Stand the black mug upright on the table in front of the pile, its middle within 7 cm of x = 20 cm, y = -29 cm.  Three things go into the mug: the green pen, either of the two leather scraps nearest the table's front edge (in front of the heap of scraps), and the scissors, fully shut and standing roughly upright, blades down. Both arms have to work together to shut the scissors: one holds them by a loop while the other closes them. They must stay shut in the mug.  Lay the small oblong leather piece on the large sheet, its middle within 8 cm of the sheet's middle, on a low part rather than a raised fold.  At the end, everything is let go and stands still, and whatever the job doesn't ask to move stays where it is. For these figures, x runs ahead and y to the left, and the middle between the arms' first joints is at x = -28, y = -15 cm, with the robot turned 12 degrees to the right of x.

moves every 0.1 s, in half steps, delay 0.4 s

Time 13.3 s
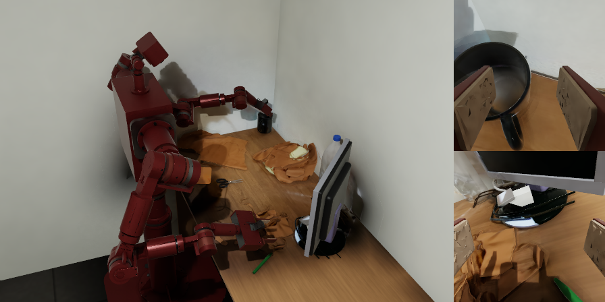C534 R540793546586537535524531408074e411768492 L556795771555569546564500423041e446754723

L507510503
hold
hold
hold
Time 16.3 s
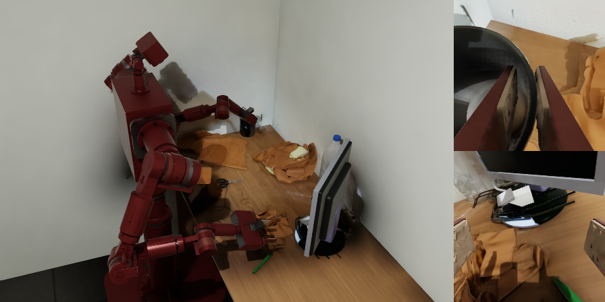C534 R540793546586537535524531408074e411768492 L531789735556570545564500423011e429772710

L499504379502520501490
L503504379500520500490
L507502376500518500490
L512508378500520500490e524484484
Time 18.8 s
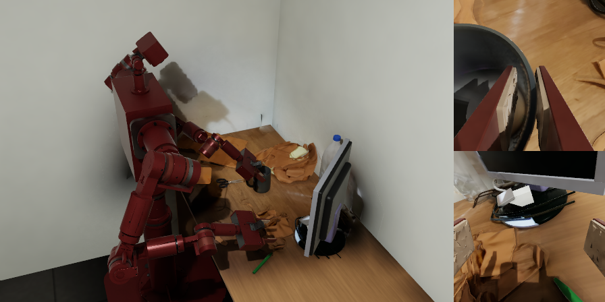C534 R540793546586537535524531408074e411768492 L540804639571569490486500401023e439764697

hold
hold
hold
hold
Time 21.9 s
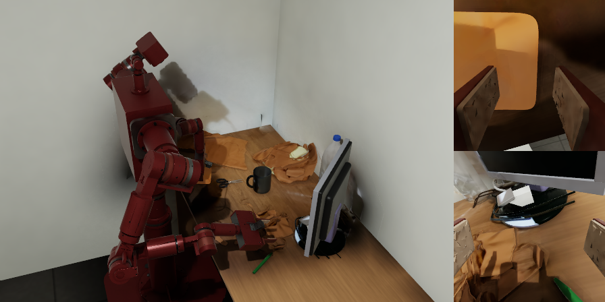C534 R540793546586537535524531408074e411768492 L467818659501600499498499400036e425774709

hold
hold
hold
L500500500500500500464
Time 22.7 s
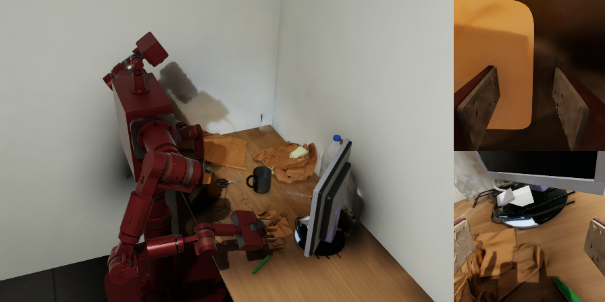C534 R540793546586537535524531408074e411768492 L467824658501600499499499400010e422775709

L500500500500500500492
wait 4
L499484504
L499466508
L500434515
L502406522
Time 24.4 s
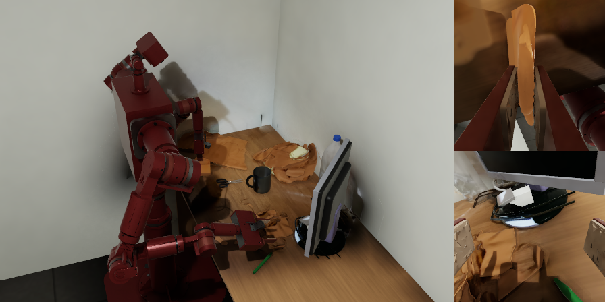C534 R540793546586537535524531408074e411768492 L467793667501600499511499401009e432770706

L523494544495414491492
L523494544497414492492e495504502
L523494544496414494492e500500504
L521496545495416496492
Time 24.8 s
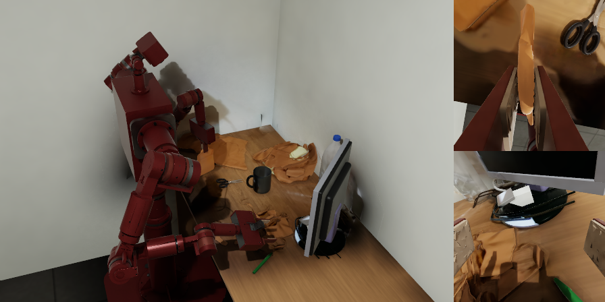C534 R540793546586537535524531408074e411768492 L474789678509600499573493432009e432770708

L519498544494414500492
L520500540492414503492
L519500540492416503492e514492497
L516500541492416503492e512492496
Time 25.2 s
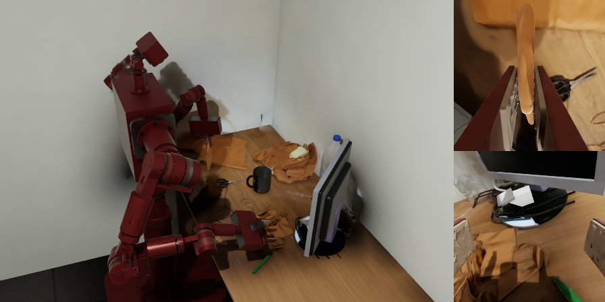C534 R540793546586537535524531408074e411768492 L478788688513599503599487493009e431771706

L517502543492416503492
L518504542492414503492
L518512542492424503492
L517522543492434503492e511494457
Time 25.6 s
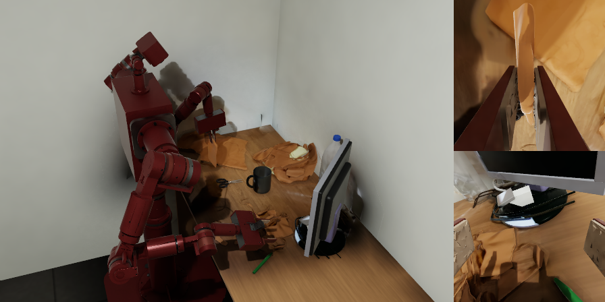C534 R540793546586537535524531408074e411768492 L482788697508600504581491558009e432771703

L519546551496464505492e500502474
L519568555498494506492
L520568564
L520562568
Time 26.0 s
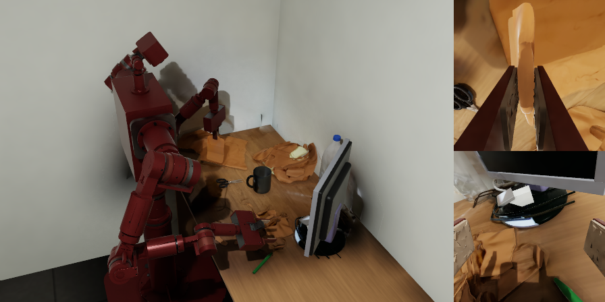C534 R540793546586537535524531408074e411768492 L485790705503600501540497591009e434770701

L521556566e501500524
L520550564e505496519
L518548552
L513546544
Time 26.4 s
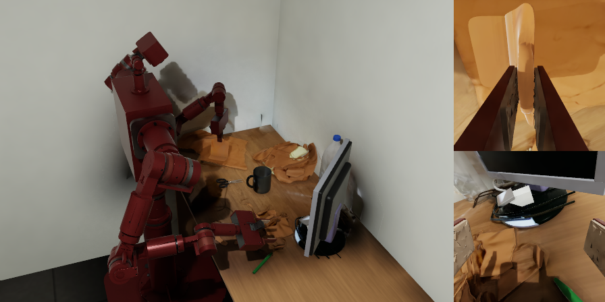C534 R540793546586537535524531408074e411768492 L491805720501600500532500595009e433771703

L509538532
L507528525
L504514512
L501502503
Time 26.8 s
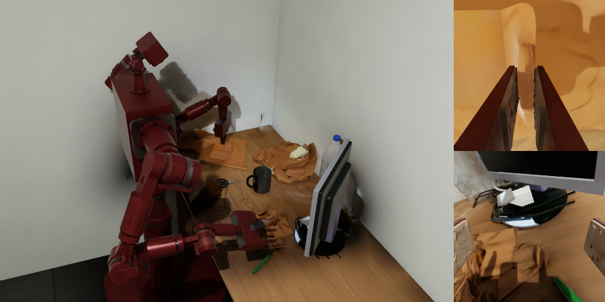C534 R540793546586537535524531408074e411768492 L494815730501600500532500595009e432771708

hold
hold
hold
L500500500499500502516
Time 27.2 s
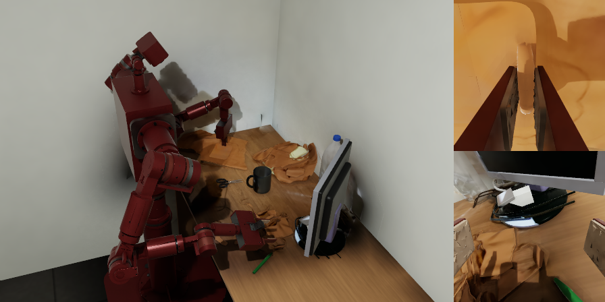C534 R540793546586537535524531408074e411768492 L495820734501600500531500595009e432771711

L500500500499500502516
L500498500500500500505
hold
hold
hold
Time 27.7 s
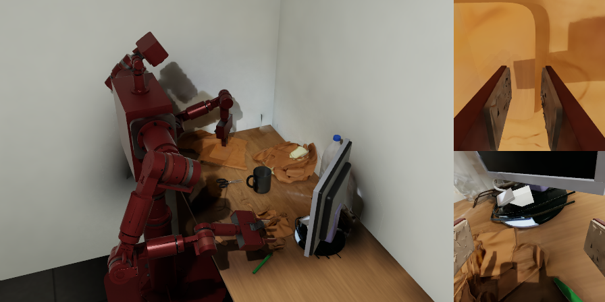C534 R540793546586537535524531408074e411768492 L496820734500600500532500595022e432771711

hold
hold
hold
R505500515491492501500 L501482498
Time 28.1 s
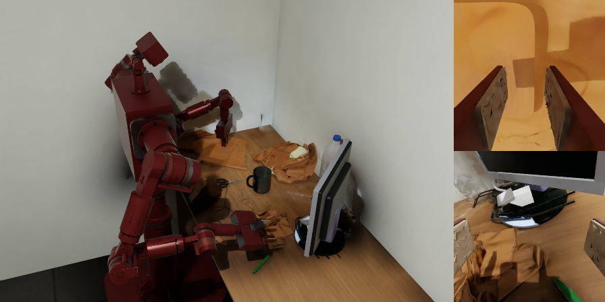C534 R540793546586537535524531408074e414770492 L496819734500600500531500595025e433770711

R507500531484484502500 L502464494
R516498562468468504500 L510442476500514500500
R523498589452454507500 L514428460500528500500
R519496594446448506500 L520442439500550500500
R512500593443446507500 L522460423500566500500
R494506584443446507500e672534560 L524468424501570498500
R477506575443446507500 L522472429500572500500
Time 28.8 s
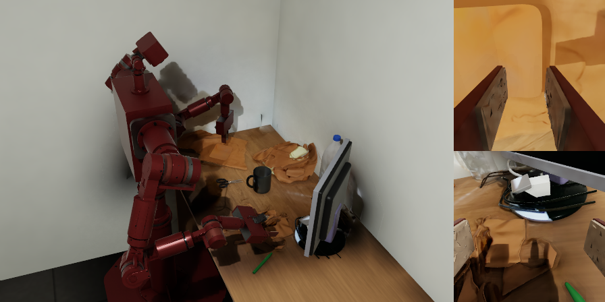C534 R542794560575551543544511411074e429776494 L497808730500600500541501591025e436768709

R456512562443446507500 L521478437500570500513e516482509
R442516552443444507500 L520484444500570500513e515482517
R432522546445444508500 L518486449500570500512
R423522540445446508500 L520486450500570500509
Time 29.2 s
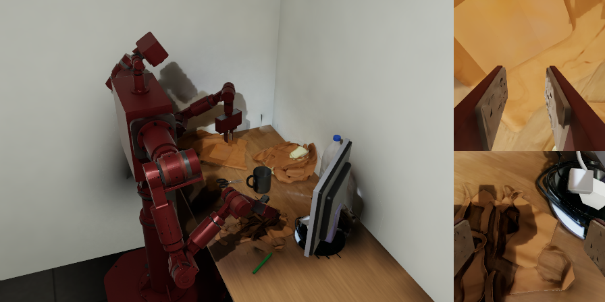C534 R540796578552575542577480440074e463784503 L502800713500600500582500557025e441764707

R417524529443446507500 L516490459500556500507
R414524521443446507500 L513492467500542500506
R406524514443446507500 L507496483501522498500e506488522
R398526507443444507500 L501498496e501492530
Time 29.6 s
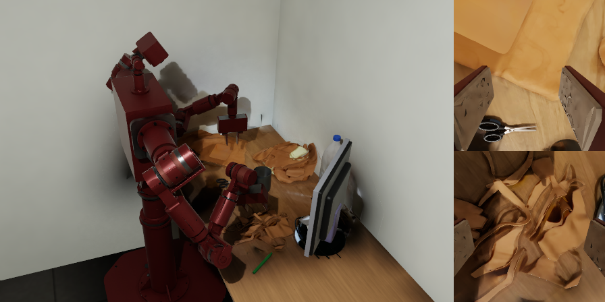C534 R527801586533591526594470483074e483783518 L505797703500600500599500511045e444761708

R402530502449450508488
R408532500454454507488
R431534496470470505468
R453532494487486501471 Le503492520
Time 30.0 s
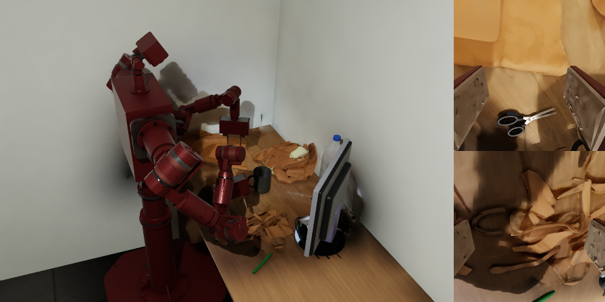C534 R506807590522597495592481535074e491779537 L507796697500600500599500485052e446758709

R478518496494496500492 Le503492520
R496504500
hold
hold
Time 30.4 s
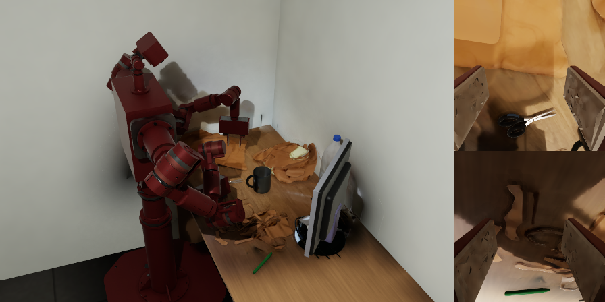C534 R488815589523593472578500563037e487778548 L507796696501600500599499485052e446757711

hold
hold
R504510495505500504500
R507520492510498508500
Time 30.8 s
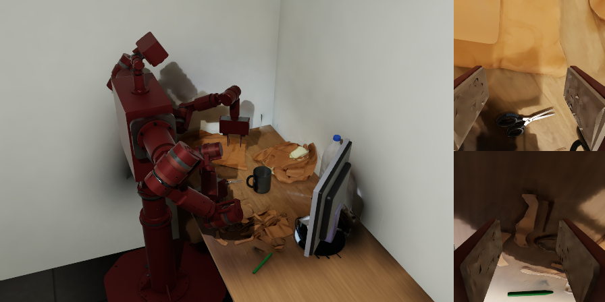C534 R487816589523593471578500563035e485779548 L508796697501600500599499485052e446757713

R506532490510498508500
R506542491510500508500
R504532495506500507500
R501518498
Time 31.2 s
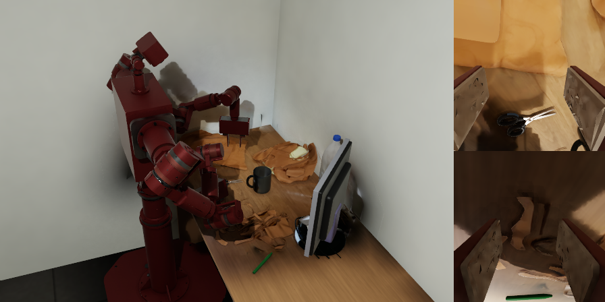C534 R488817589521594474578500563035e486780545 L507796697500600500599499485052e446757713

R500510500
R500506500
hold
hold
